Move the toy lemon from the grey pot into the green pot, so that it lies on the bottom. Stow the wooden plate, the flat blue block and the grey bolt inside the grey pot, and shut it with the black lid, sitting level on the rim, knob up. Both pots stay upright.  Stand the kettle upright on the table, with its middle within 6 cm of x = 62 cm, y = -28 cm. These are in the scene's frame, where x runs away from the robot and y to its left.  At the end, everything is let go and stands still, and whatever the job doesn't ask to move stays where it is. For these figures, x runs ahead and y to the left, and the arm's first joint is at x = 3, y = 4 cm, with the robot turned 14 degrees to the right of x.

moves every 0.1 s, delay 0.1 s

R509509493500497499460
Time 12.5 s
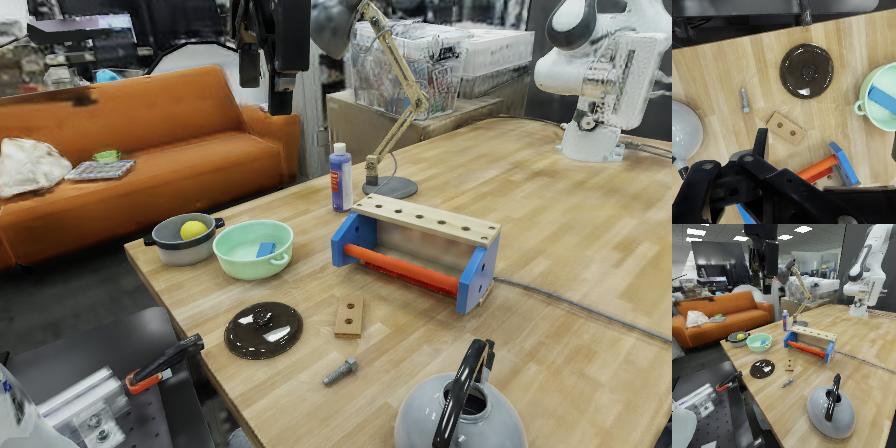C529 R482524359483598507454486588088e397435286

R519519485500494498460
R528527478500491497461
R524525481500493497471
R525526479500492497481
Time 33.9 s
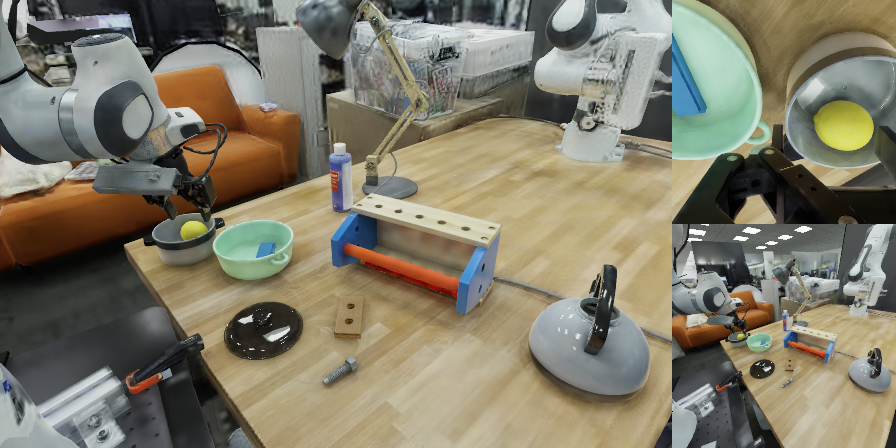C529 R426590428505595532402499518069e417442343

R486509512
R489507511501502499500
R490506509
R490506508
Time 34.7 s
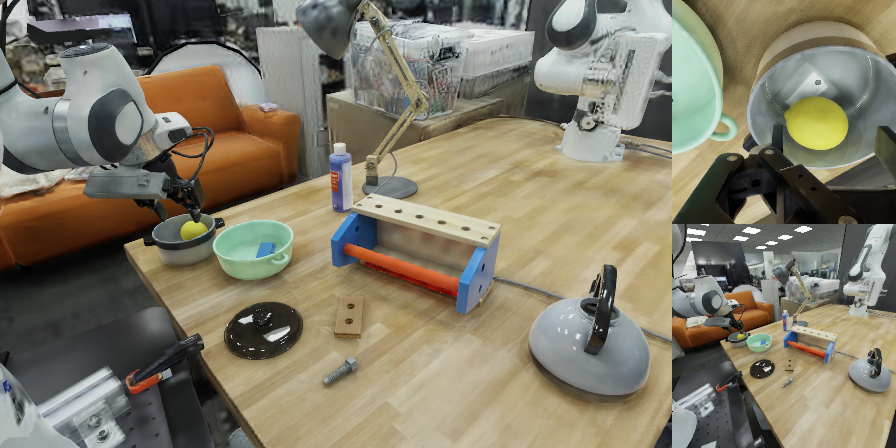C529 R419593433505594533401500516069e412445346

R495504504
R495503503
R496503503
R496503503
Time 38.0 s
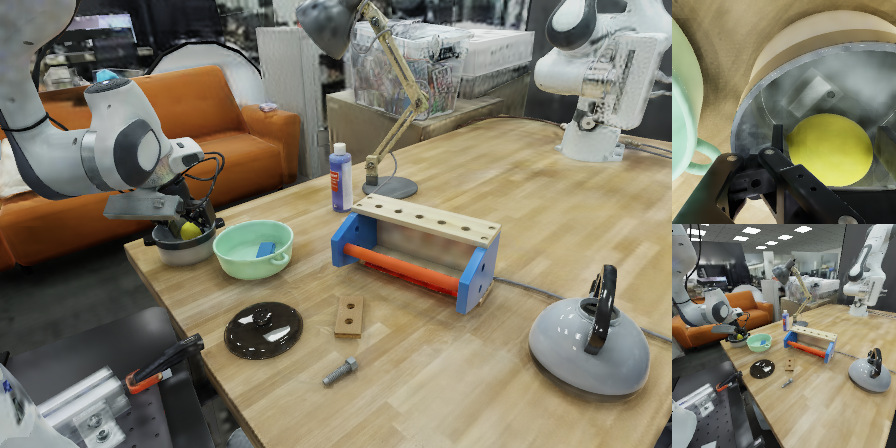C529 R420607438507595531402501518069e411456359

R499503506
R500503504
R500503503
R500501502
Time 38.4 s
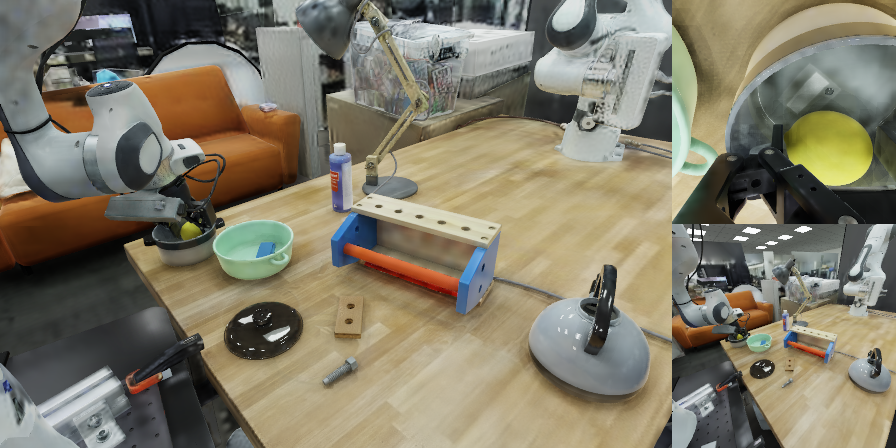C529 R420607439506594533402500519069e412457360

R500500501
hold
hold
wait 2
R500500499500500499460
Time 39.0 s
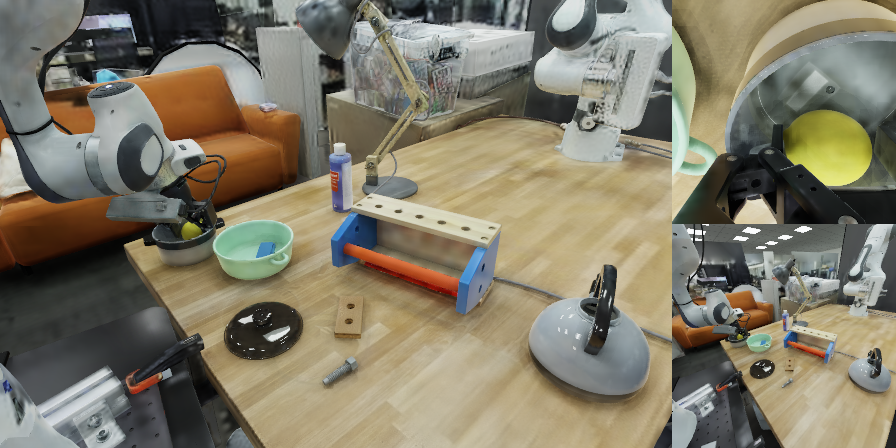C529 R420608440506594534402499519069e413457360

R500500499500500499460
R500501498500500499460
R499502497499500499460
R497484490499500499460
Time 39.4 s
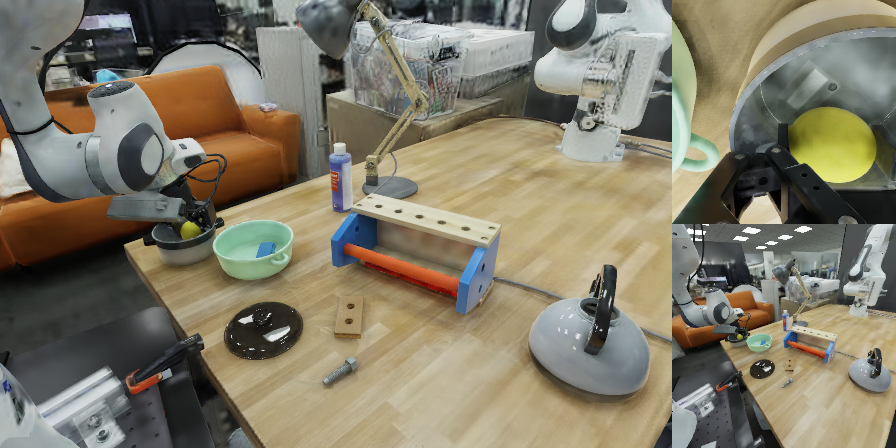C529 R420607440506594534402499519062e412457360

R496466483499500500460
R495448476
R495433471
R497442473
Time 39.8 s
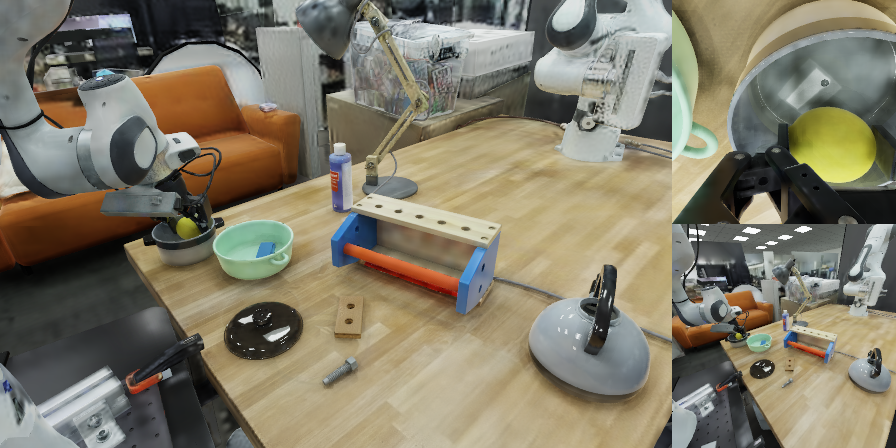C529 R419602439507594535401501517062e411454356

R497458476498502502490
R498476480498502502490
R501488485498502501490
R502493489499503501490
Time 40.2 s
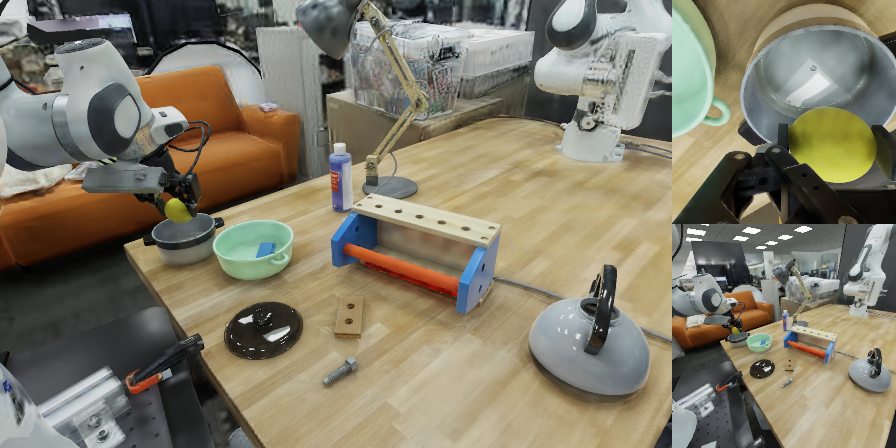C529 R418591435507594535401501517062e410445346

R502494491
R500493493
R499493496
R499494498
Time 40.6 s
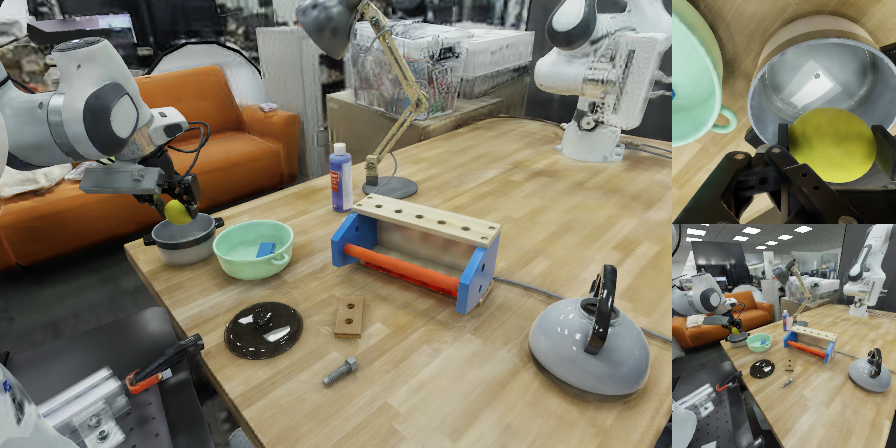C529 R419591433507594534402501519062e410444344

R499497499
hold
hold
R501502501
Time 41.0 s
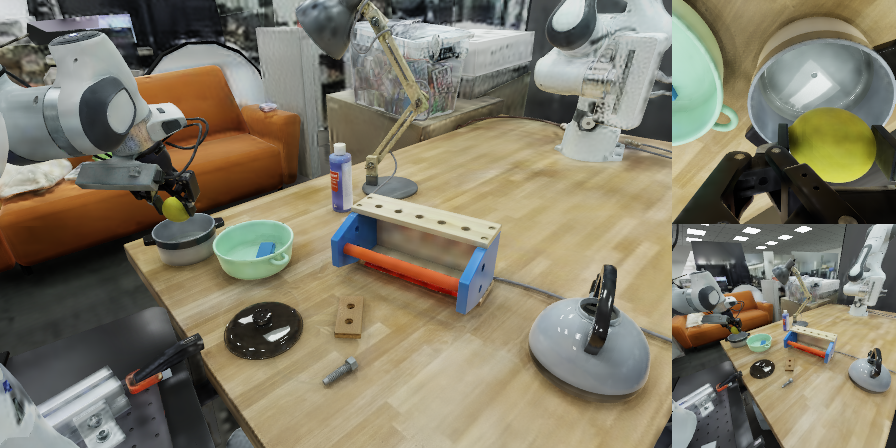C529 R418589432506594534402500519062e411443343

R501502502
R501502502
R501502502
R501502502
R501502502
R501502502
R509495500498492499490
R518488497496484497490
R527482495494477497490
R532475494494473496490
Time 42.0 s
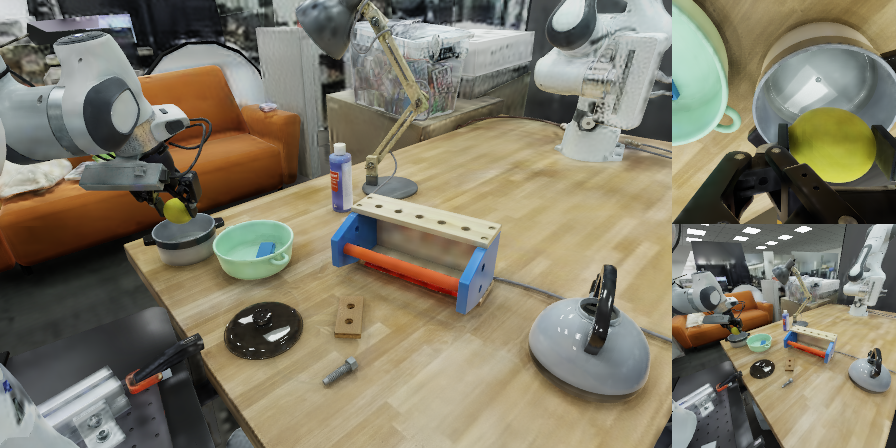C529 R419590432506594532401501515062e412443343

R533473494494471497490
R530475493495470497490
R526481493495470497490
R523486493495470498490
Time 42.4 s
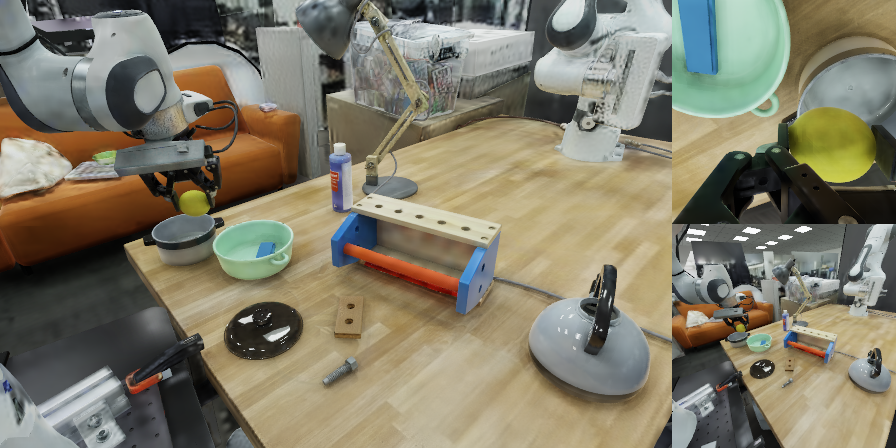C529 R430584429500597526401504487062e423440337

R522492493495470498490
R522496494496470499490
R523501495497470500490
R524504496497471500490
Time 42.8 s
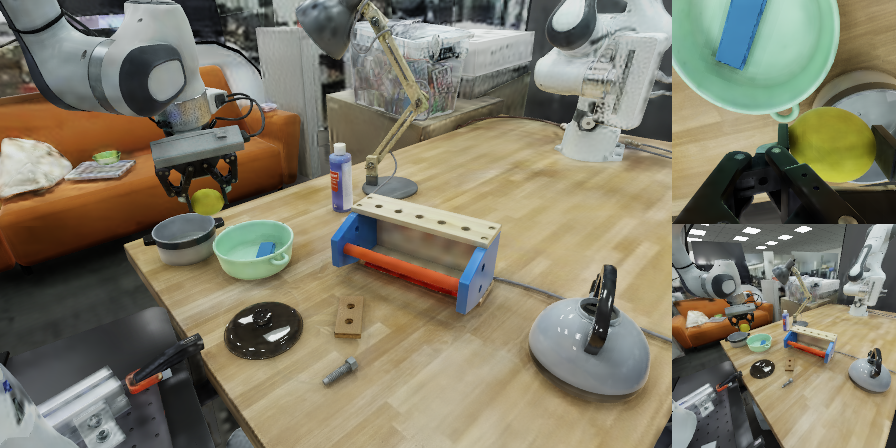C529 R437583426495598520408504460062e427439335

R524508497497472500490
R522511499498474501490
R518513501498478502490
R515513503499482502490
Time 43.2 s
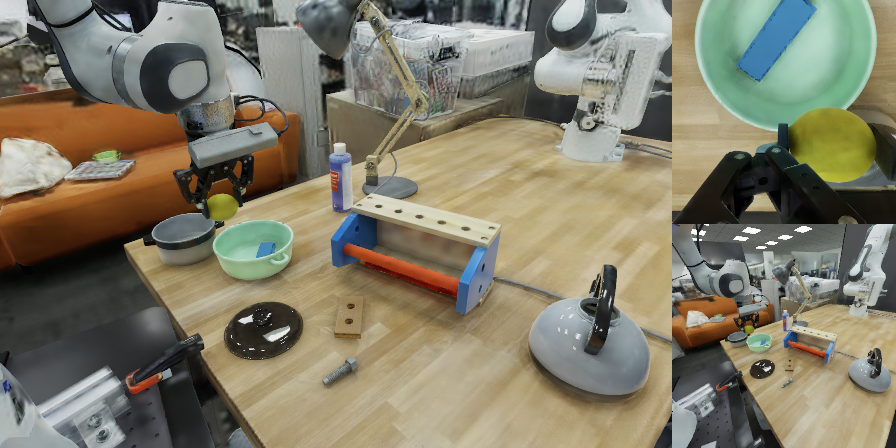C529 R445585423491599515421502438062e431439335

R511511504500485502490
R509509505500487502490
R507507505500489502490
R507506505500490501490
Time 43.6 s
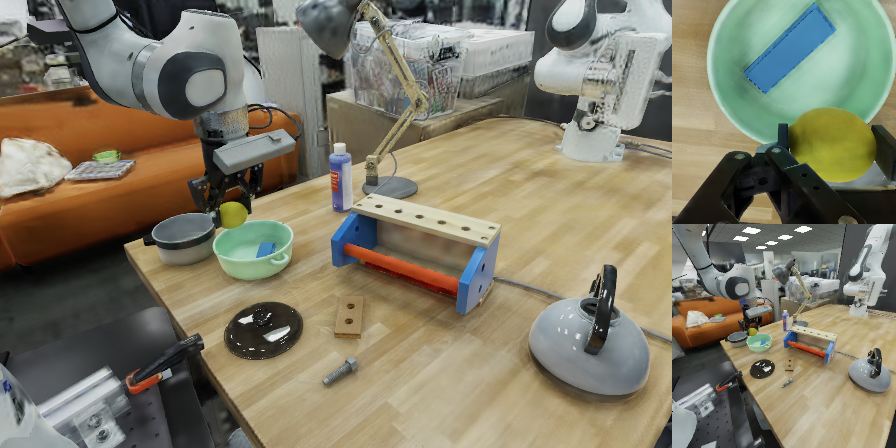C529 R448589422489599512430501429062e434441337

R507505505500490501490
R508505504500490501490
R507504504500492501490
R505502505501494501490
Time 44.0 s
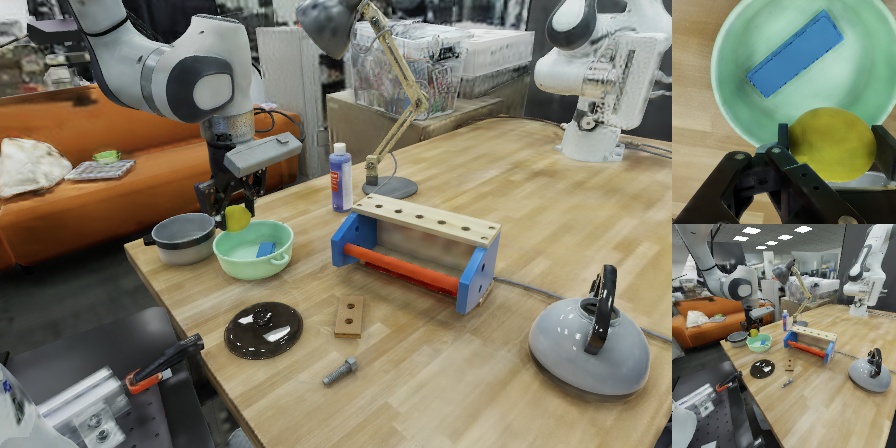C529 R450591421487599510435500424062e436442339

R504501505501495501490
R502500505501496501490
R502499505501496501490
R502499505501497500490
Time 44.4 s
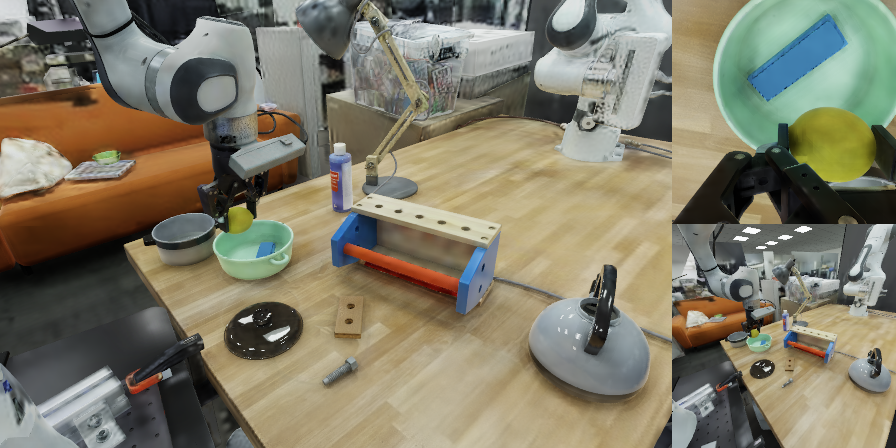C529 R450591421487599510437500422062e437442339

R502499505
R501500503
hold
hold
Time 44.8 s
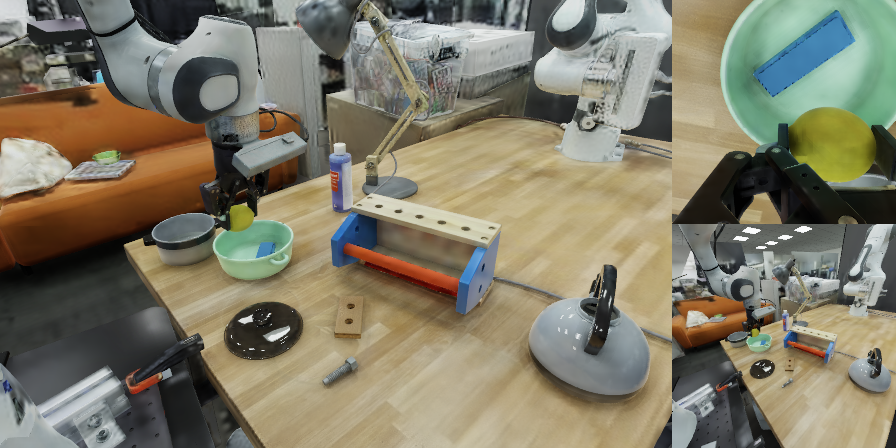C529 R451591423486598511438500421062e438443339

hold
hold
hold
hold
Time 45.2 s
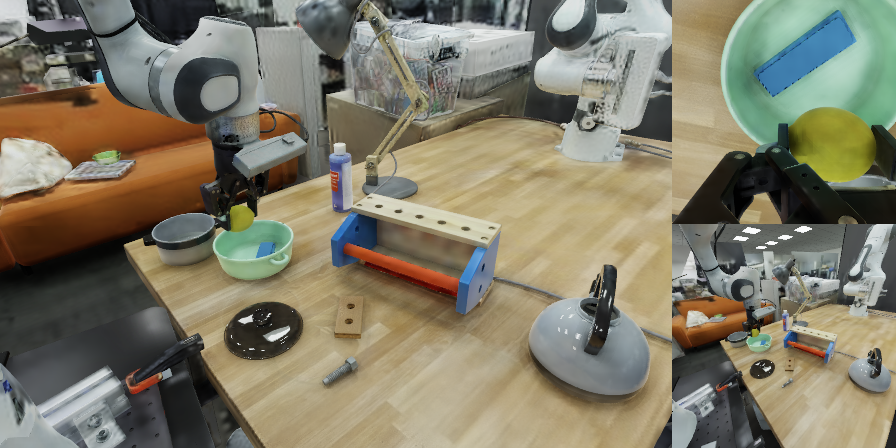C529 R451591423486598511439500421062e438443340

R500512503500503500490
R500523506500505500490
R500528508500506500490
R500530509500505500490
R500528509501504499490
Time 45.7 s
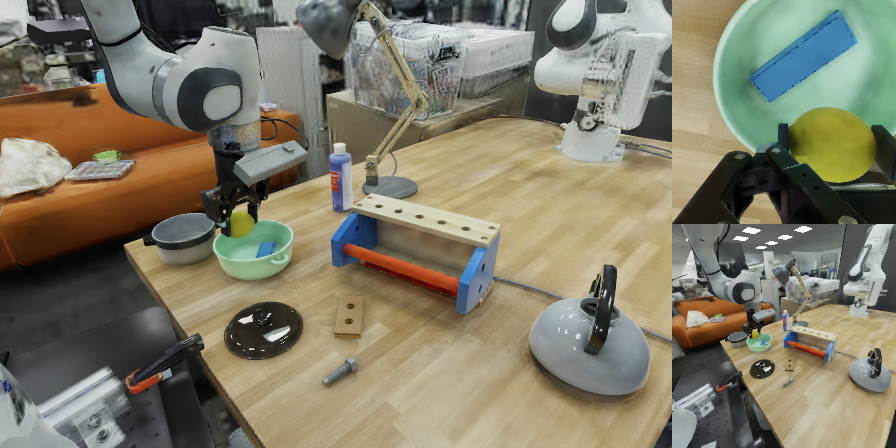C529 R450595423485598510438498422062e440445342

R500524509501504498490
R501517508501504498490
R501513507501503498490
R501511507502503498490
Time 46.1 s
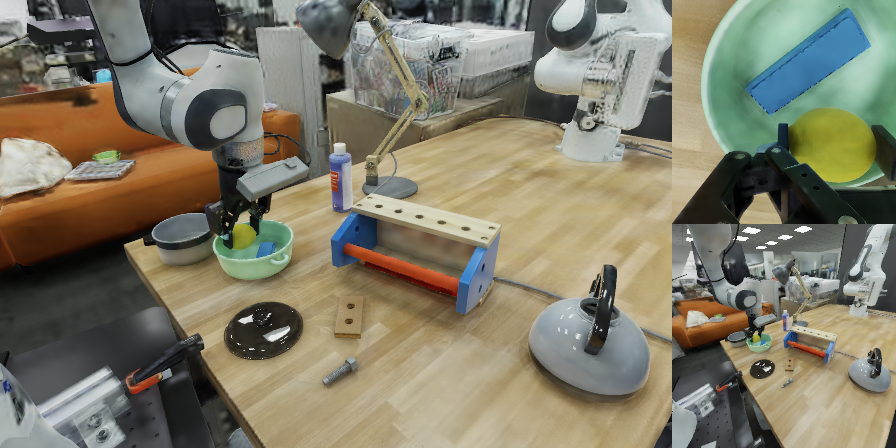C529 R450602424484598509437497422062e443449347

R501510506502503498490
R500511506502503498490
R500512505501503498490
R499512506501502497490
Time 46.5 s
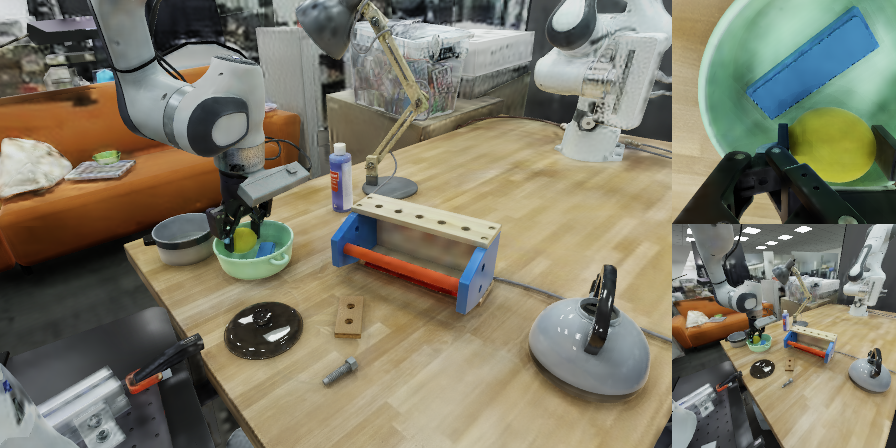C529 R450605424484598509437497423062e444451349

R500509505502502497490
R500506505502503497490
R501504504502503498490
R502502504501503498490
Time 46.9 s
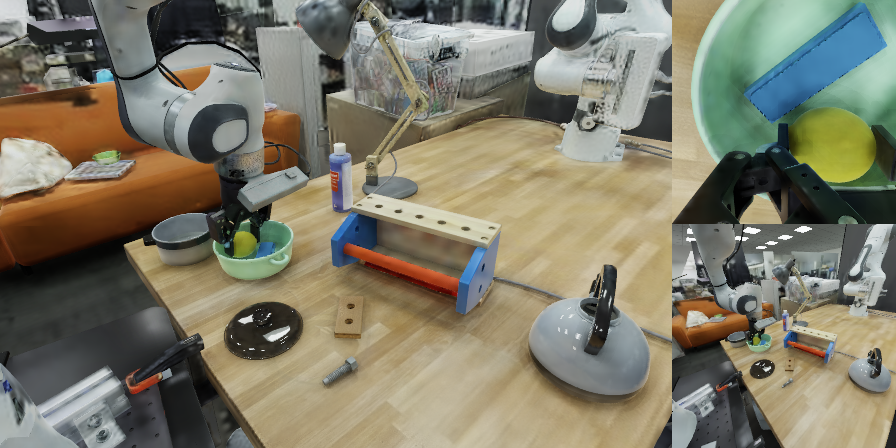C529 R449607425484598510437498422062e444452350

R502501504501503498490
R502501503501503498490
R501501502501502498490
hold
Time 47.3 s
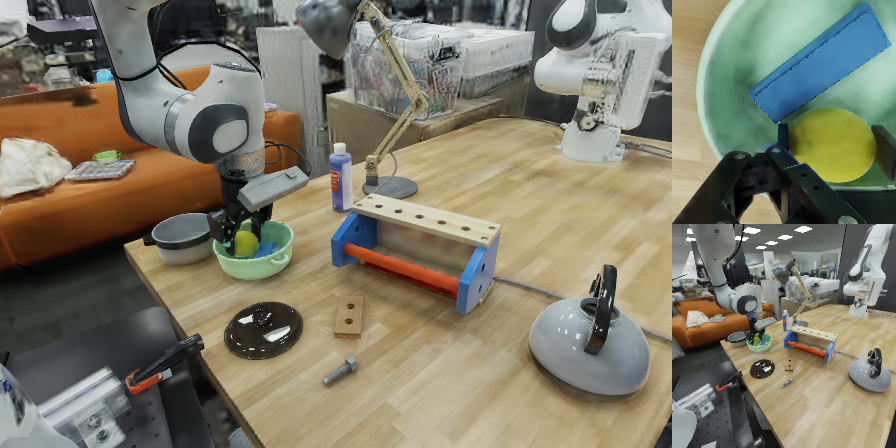C529 R450607425485598510436498423062e444453351

hold
hold
hold
R501500498
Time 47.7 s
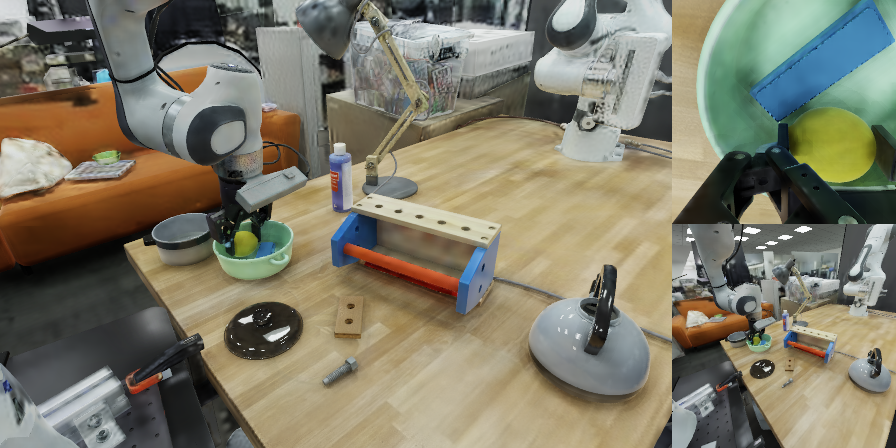C529 R449607426486598511435500424062e443453351

hold
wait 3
R500500498500500500514
R500500498500500500509
R500500498500500500509
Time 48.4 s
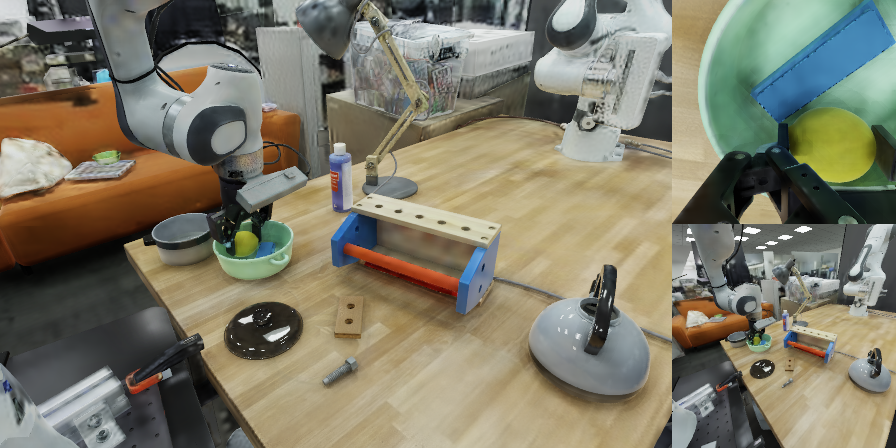C529 R450607426487598511435500424062e443453351

hold
R502484498
R505469497
R508463494499504500500
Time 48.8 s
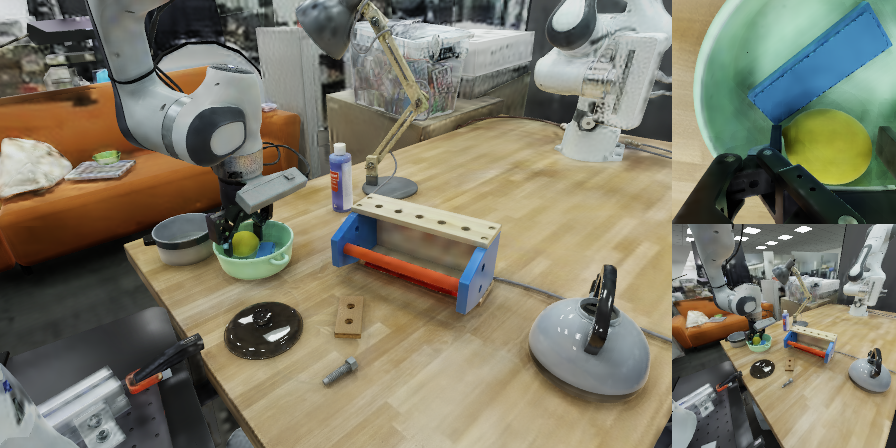C529 R450607426487598511435500424070e443452351

R509462489497509500500
R507470487495515500500
R505479486493520500500
R504487486492523500472
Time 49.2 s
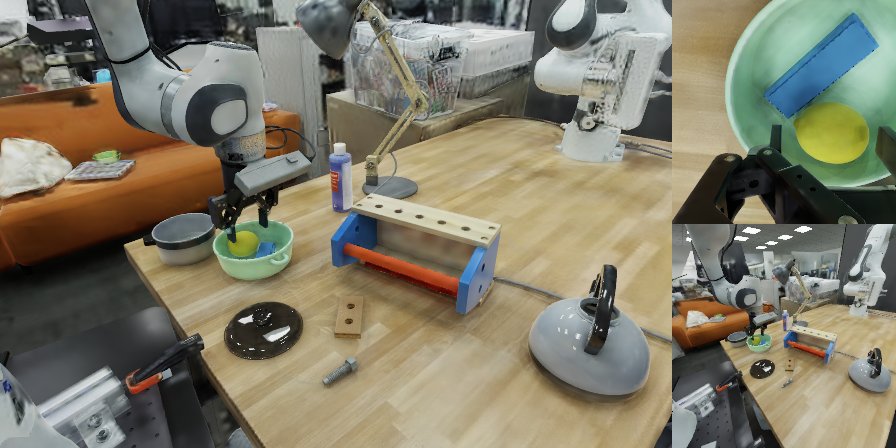C529 R454599425489599512428500431070e441448346

R503491488492524500472
R503493489493525499476
R504493489493525499486
R504493489493525499500
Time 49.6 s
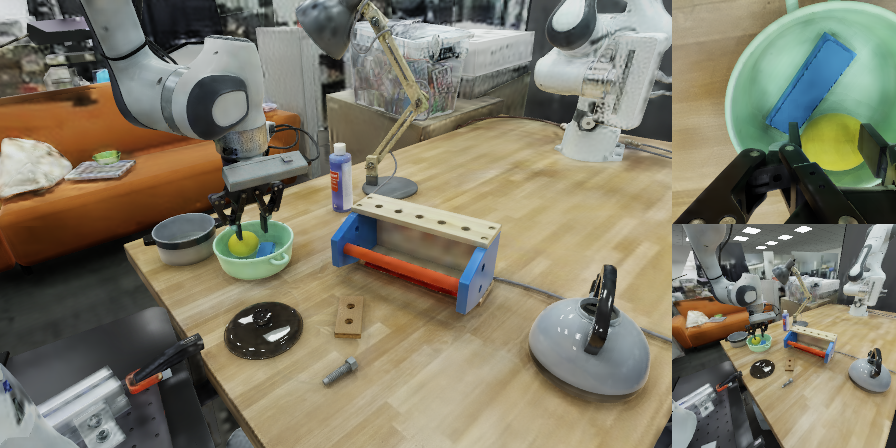C529 R456598422493599508413498451045e438446345

R504492489493525499500
R504492489494525498500
R504492490494524498500
R502492491495518499500
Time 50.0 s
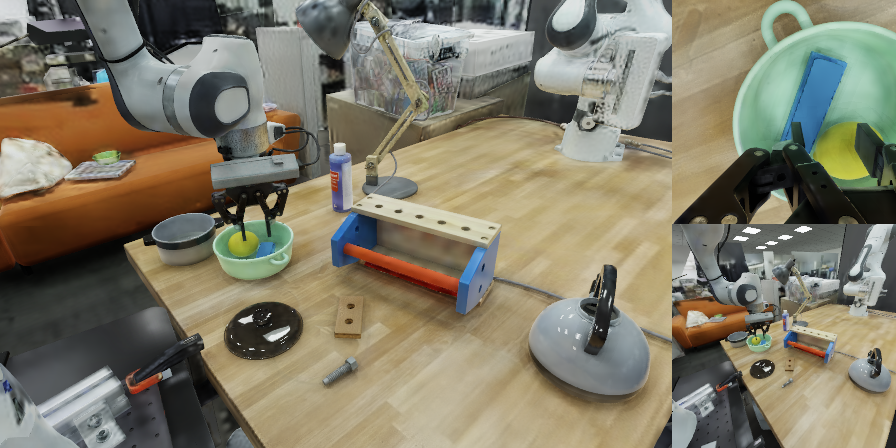C529 R459598420497600505403498476043e435446346

R502493491495518499500
R503493491495519499500
R502493491496516499500
R499493493496510500500
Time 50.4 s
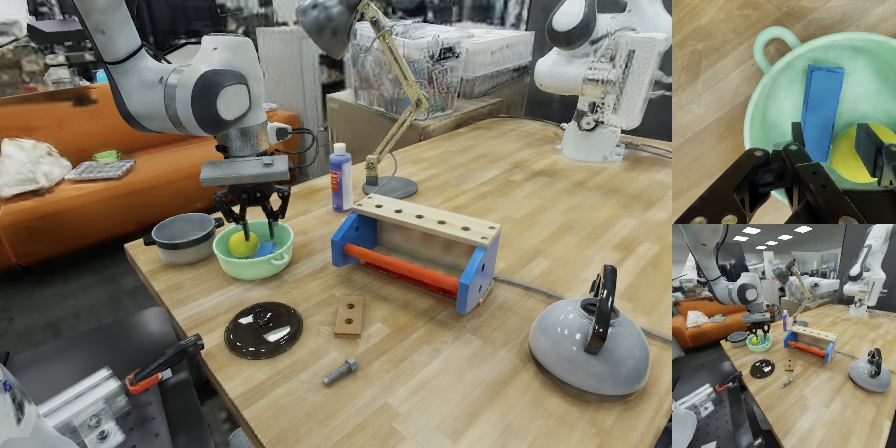C529 R461598418500600503400500495043e434446346

R497493495497505500500
R496493496497502501500
R496493496
R496493496
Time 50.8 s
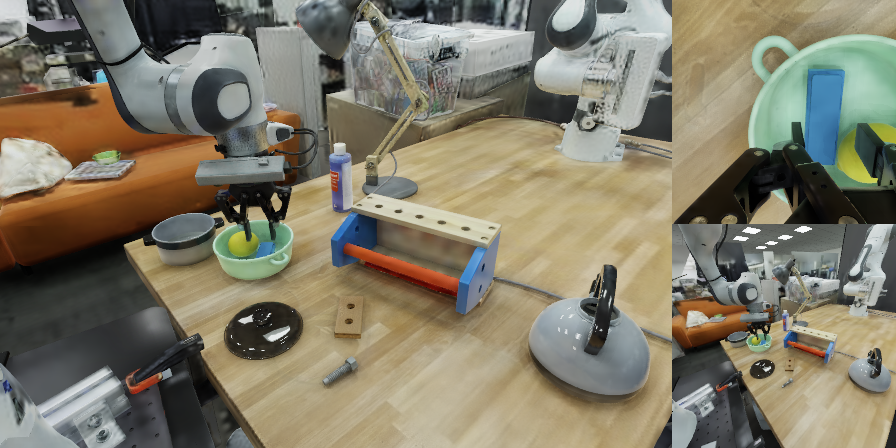C529 R461597418501600502400501501043e433446346

R497493498
R498495499
R499498500
hold
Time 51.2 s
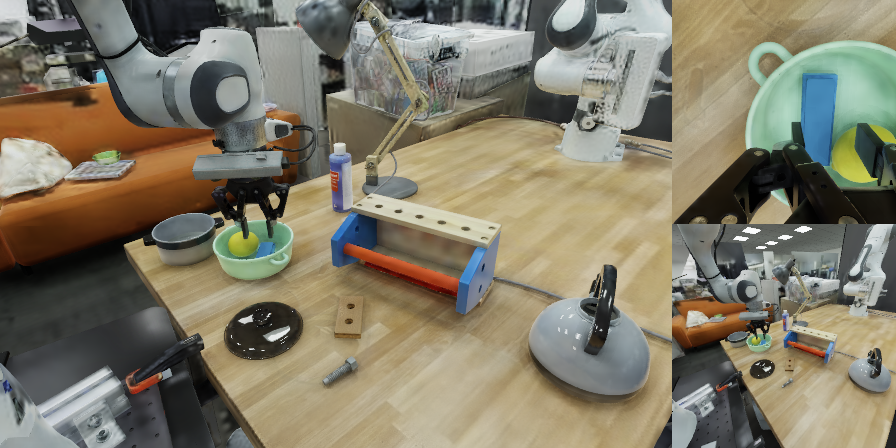C529 R460595417500600500400500501043e432445344

hold
R500502501
R500502501
R500502501
R500502501
R500502501
R500502501
R500502501
R500513501
R500522501
R500528501
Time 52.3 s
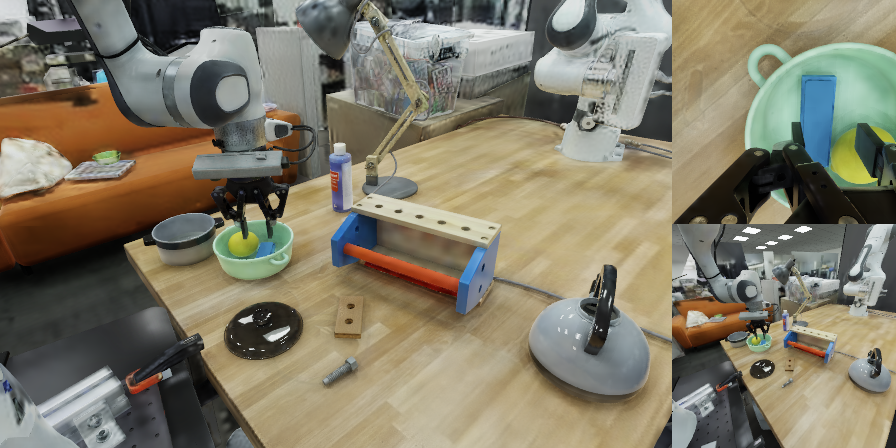C529 R460596416499600499400499501043e432445345

R501529504502501499500
R501525507
R501521509
R500516510
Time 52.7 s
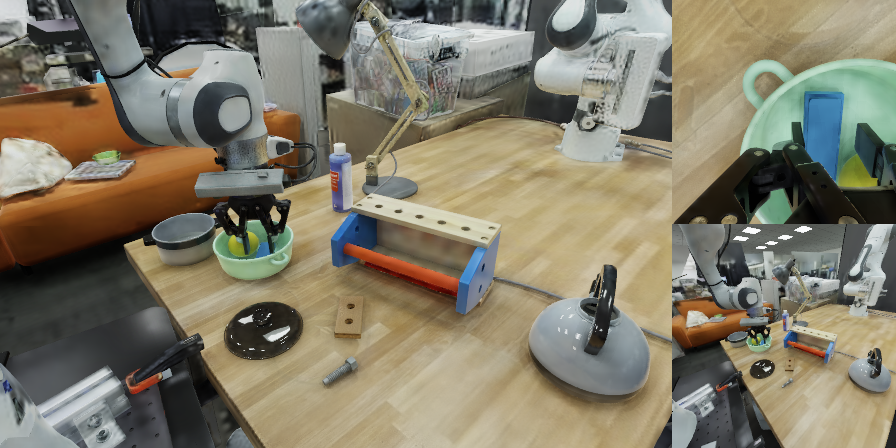C529 R460604414500600498400500501043e433448349

R500513510
R499512510
R499512509
R499512509
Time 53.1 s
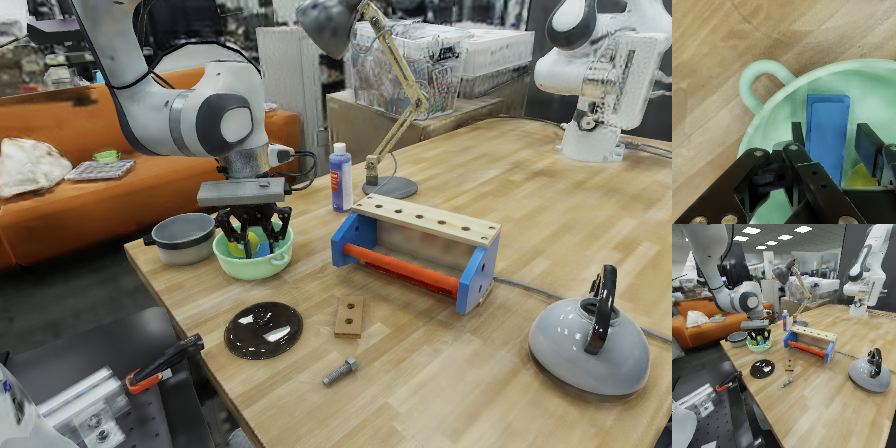C529 R460607415500600498400500501043e434451352

R500510508
R500507508
R500504508
R500502508
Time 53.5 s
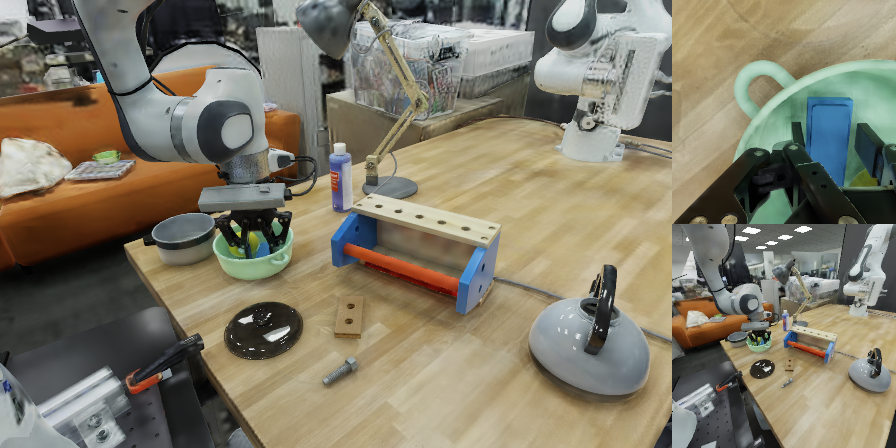C529 R460609415501600497400501501043e434452353

R500502508
R500502506
R501502503
R502502501
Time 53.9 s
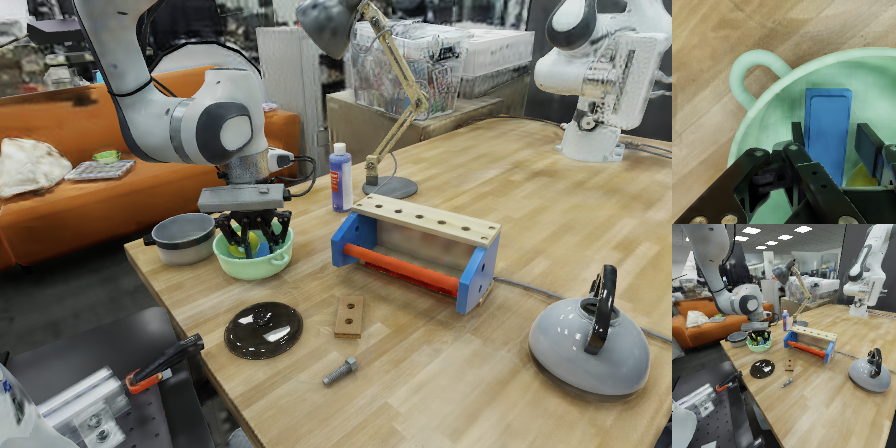C529 R460609417500600500400500502043e434452354

hold
hold
hold
hold
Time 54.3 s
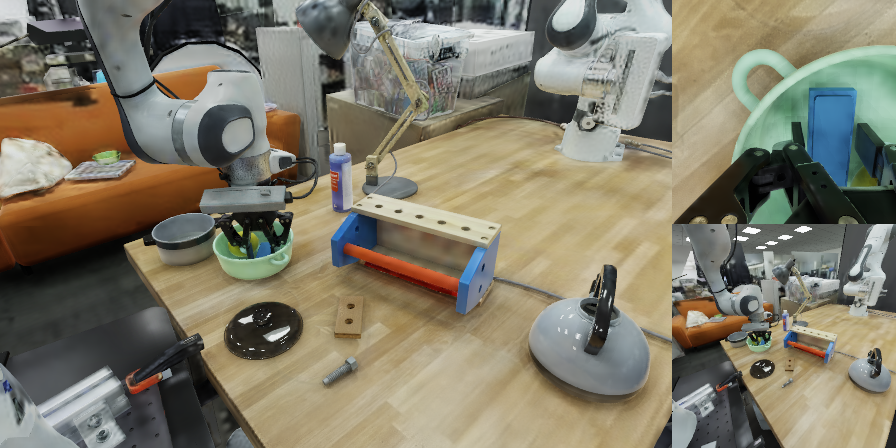C529 R461610417500600500400500503043e435453354

hold
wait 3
R500499500500499500460
R500499500500499500460
R500499500500499500460
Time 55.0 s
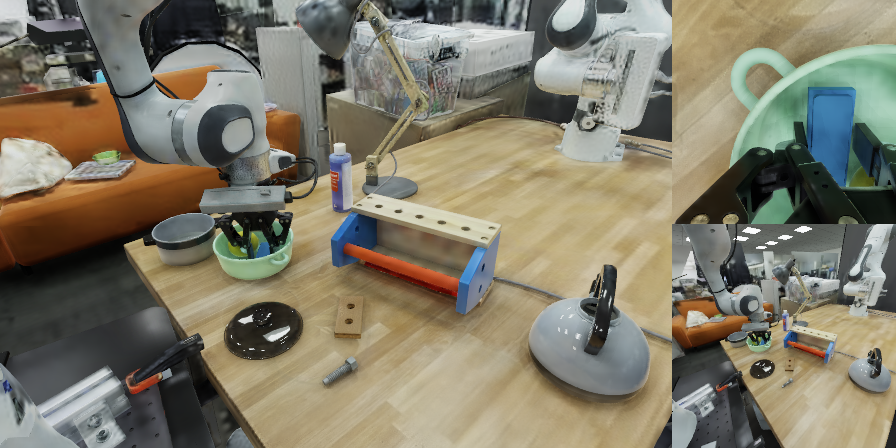C529 R460610417500600500400500502035e435453354

R500499500500500500470
R500499500500500500470
R500498500500500500470
R500481500
R500464500
R499447499
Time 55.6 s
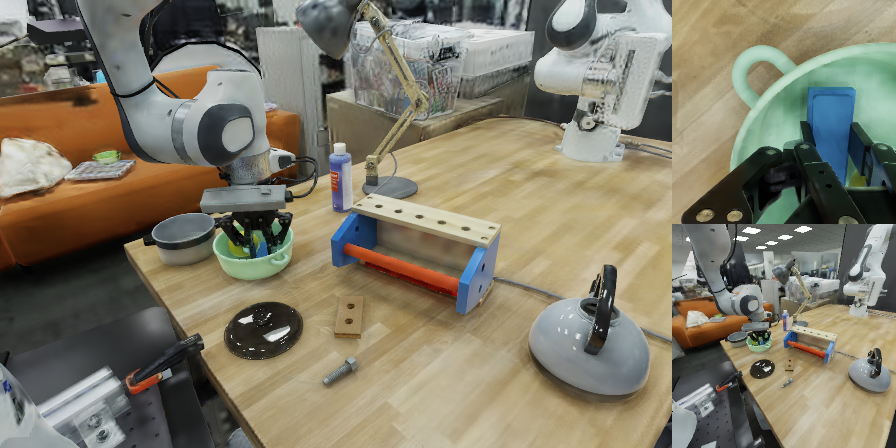C529 R461609418500600501400500502031e435452353

R499436495
R499449491
R498467487
R497485484497500500490
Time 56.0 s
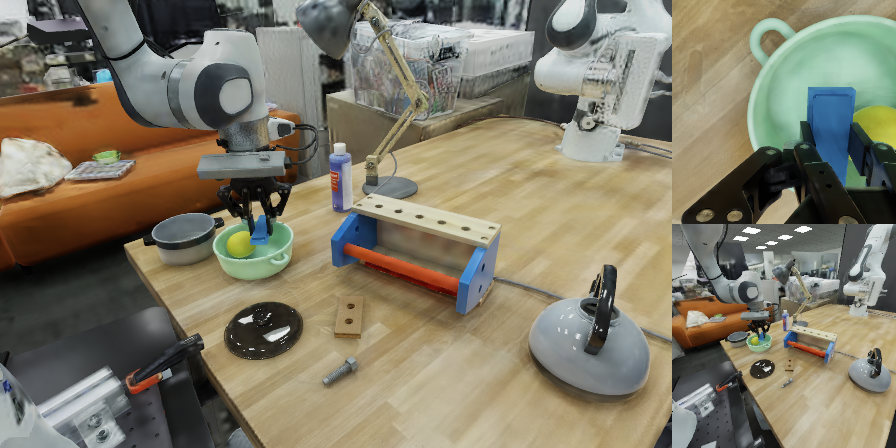C529 R461596421500600503400500502031e433446346

R497496484496500499490
R498499486496500499490
R499498490
R499496495
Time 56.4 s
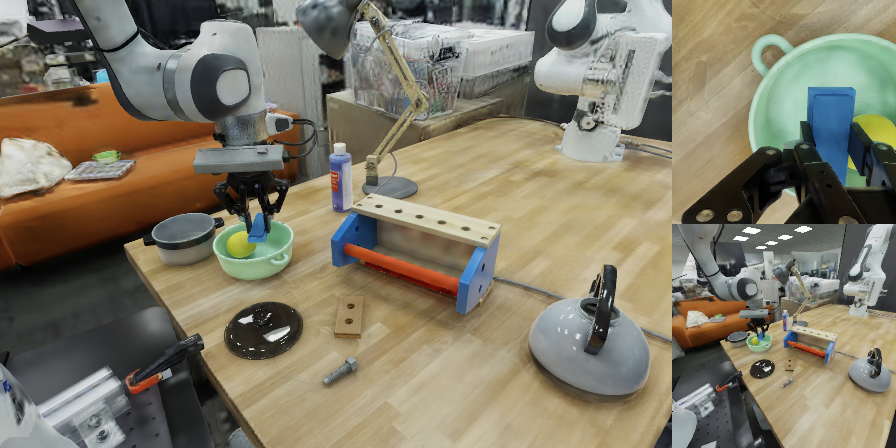C529 R461593418500600500400500501031e432444343

R499495499
R499496500
R499498501
hold
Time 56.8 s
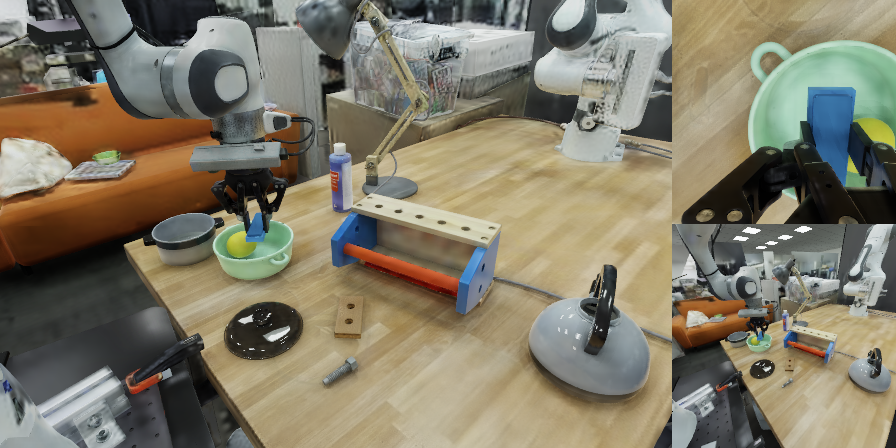C529 R460592417500600500400500502031e432443342

hold
hold
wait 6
R487497505
R473493508
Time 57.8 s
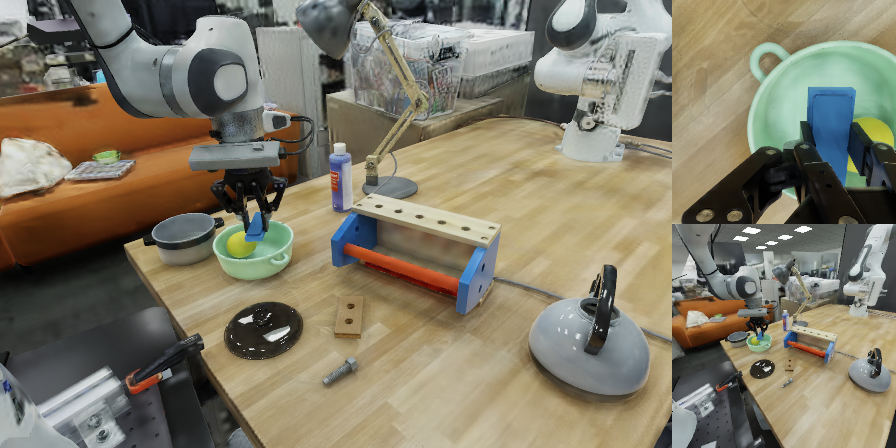C529 R460592417500600499400500502031e431443342

R461488512
R453488514
R451488515
R452490514
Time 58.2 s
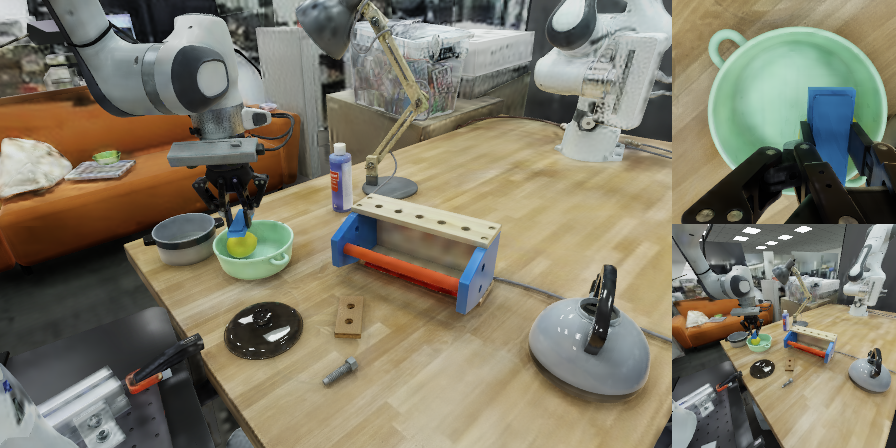C529 R452591419501600499400501502031e429442342

R453494514
R454496515
R457498515
R469499512
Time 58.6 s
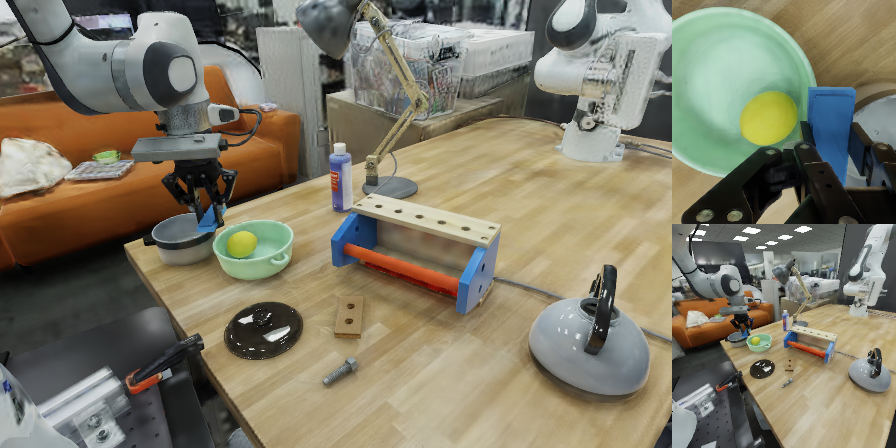C529 R435589423500600500400500502031e424442342

R474502512
R479505511
R481507511
R482509511
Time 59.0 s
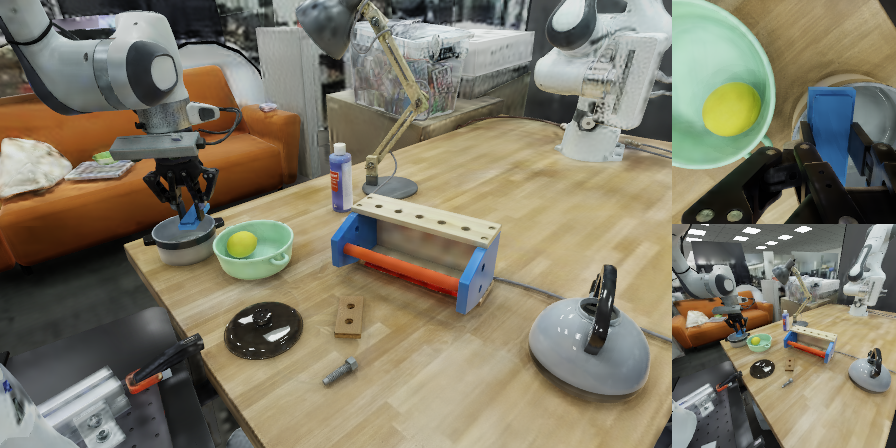C529 R427589425501600500400501502031e422442342

R484509511
R486508511
R488507511
R488506510
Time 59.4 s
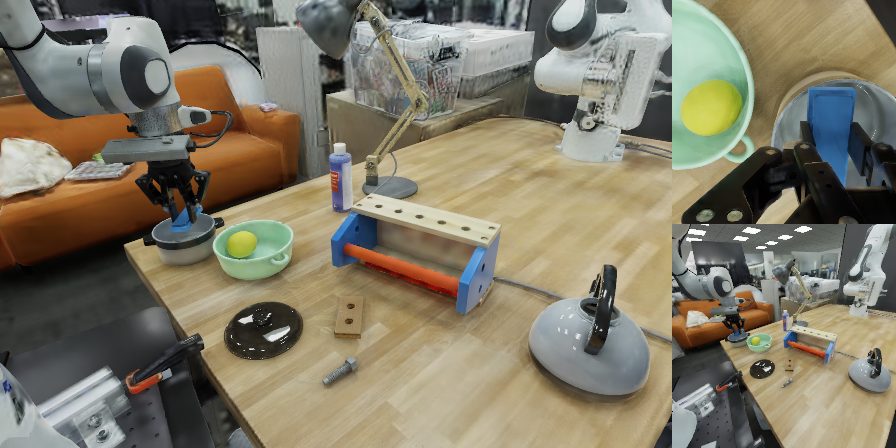C529 R423590426501600500400501502031e420443344

R488506510
R488506510
R491505509
R494504508
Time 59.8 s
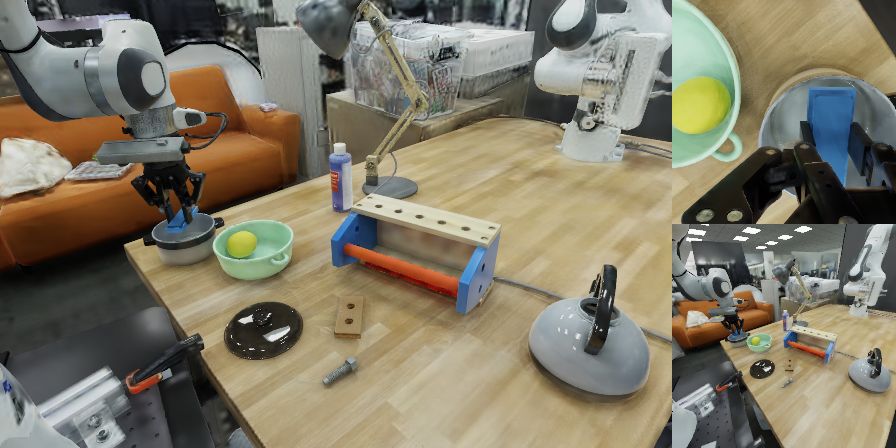C529 R420591427501600499400501502031e420444345

R496504507
R497503507
R497503507
R497503507
R498503506
R499503504
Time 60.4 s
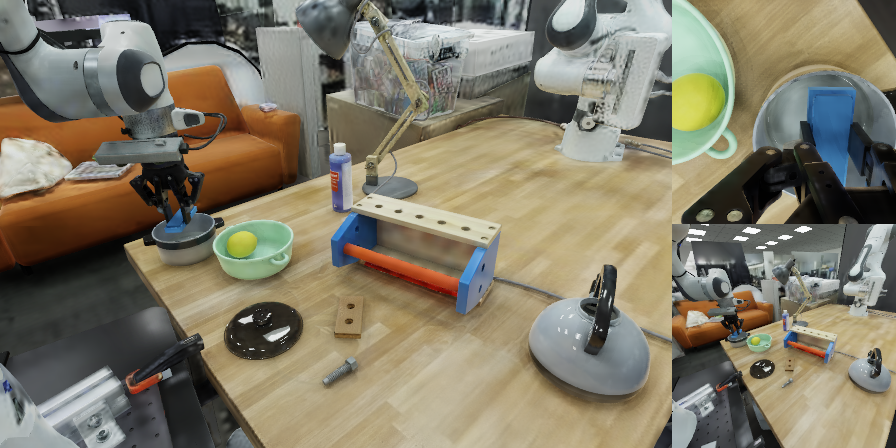C529 R419592428500600500400501502031e419444346

R500502503
hold
hold
hold
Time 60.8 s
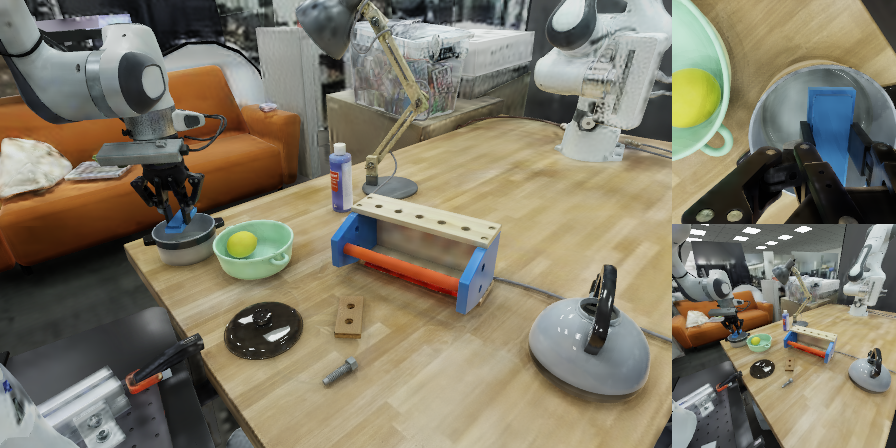C529 R419593430500600499400500502031e419445347

R501499499
R501499499
hold
hold
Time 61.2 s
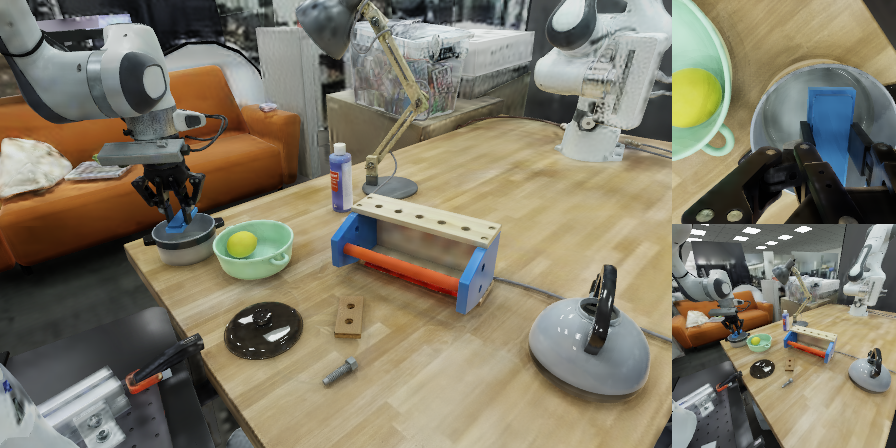C529 R419593430500600499400500502031e420446347

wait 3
R499512499
R499523499
R499528500
R499531502
R499529504
R499526506
